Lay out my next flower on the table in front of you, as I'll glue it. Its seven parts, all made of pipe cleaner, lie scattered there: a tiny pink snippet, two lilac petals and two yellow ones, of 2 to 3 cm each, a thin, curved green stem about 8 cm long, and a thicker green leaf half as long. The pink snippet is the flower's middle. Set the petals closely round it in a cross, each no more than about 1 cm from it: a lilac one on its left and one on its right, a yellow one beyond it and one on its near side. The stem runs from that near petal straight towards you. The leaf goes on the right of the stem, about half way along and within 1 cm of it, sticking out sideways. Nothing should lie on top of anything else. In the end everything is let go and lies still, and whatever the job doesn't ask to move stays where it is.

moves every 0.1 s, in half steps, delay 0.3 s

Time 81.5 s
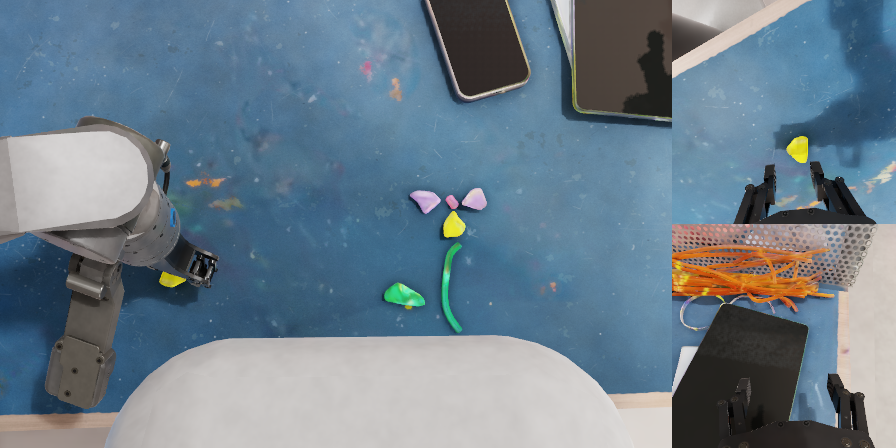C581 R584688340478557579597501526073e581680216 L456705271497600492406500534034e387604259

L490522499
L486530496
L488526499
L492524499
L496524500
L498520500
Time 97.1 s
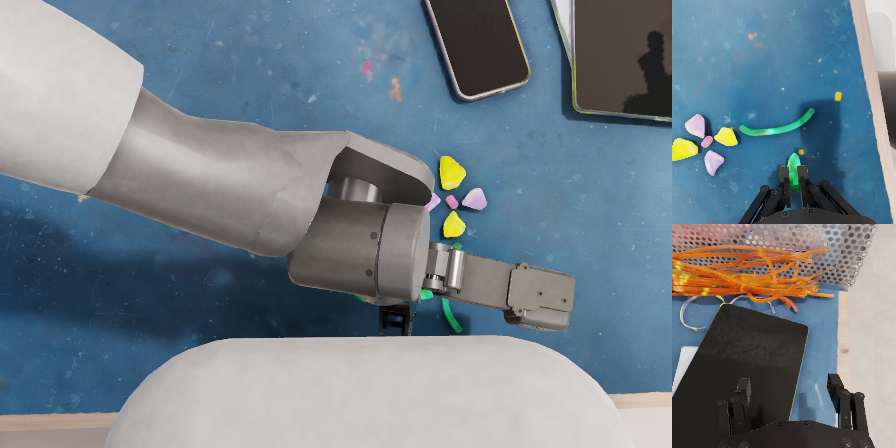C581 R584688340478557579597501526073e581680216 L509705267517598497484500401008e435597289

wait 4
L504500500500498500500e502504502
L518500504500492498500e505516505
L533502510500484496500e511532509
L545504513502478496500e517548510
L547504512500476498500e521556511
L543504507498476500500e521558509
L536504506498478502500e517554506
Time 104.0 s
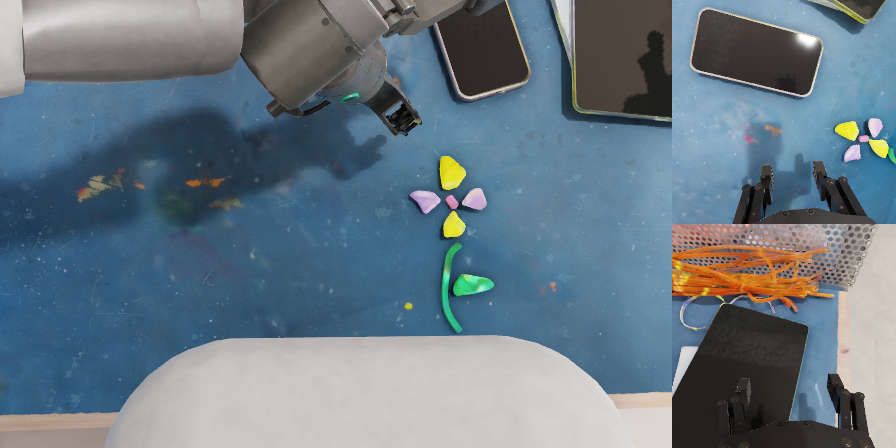C581 R584688340478557579597501526073e581680216 L504696309521597515558500419039e421596285

hold
hold
hold
hold
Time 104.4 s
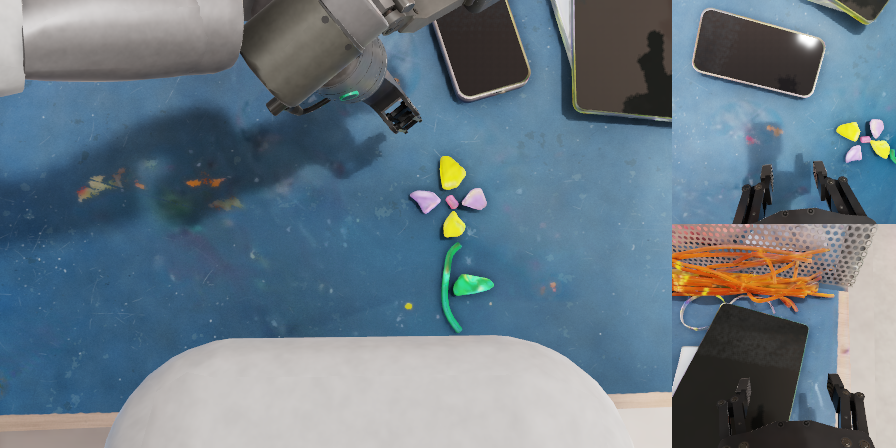C581 R584688340478557579597501526073e581680216 L504696310521597515559500419039e421596285

hold
hold
hold
hold
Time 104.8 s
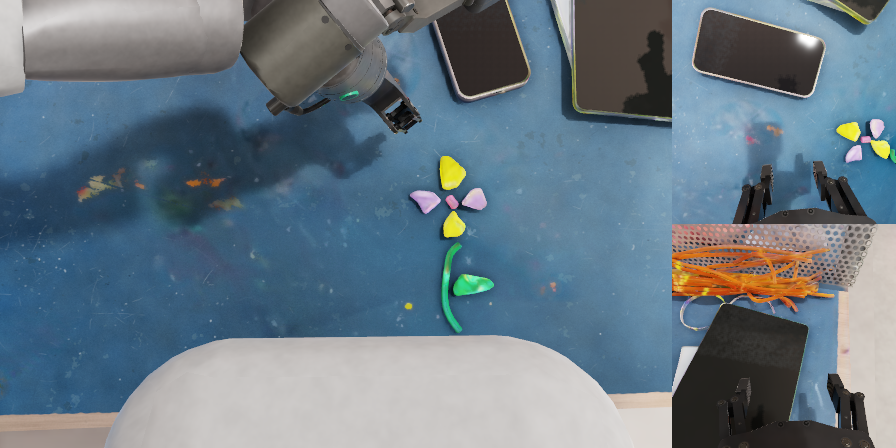C581 R584688340478557579597501526073e581680216 L504696310521597515559500419039e421596285

hold
hold
hold
hold
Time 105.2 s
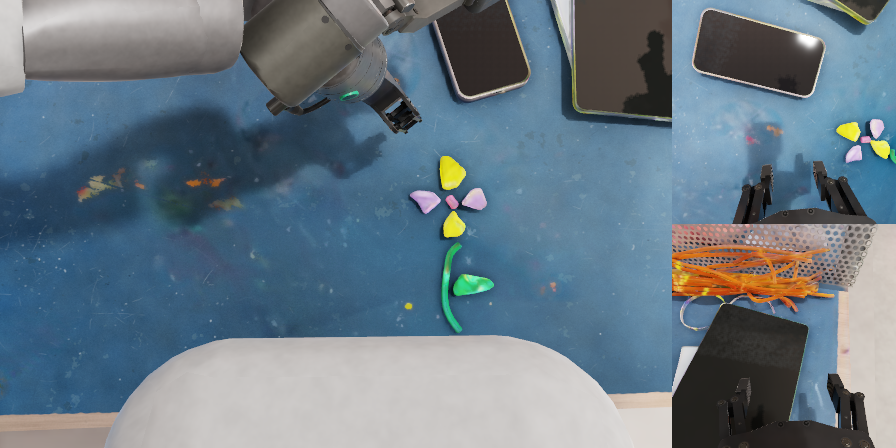C581 R584688340478557579597501526073e581680216 L504696310521597515558500419039e421596285

done
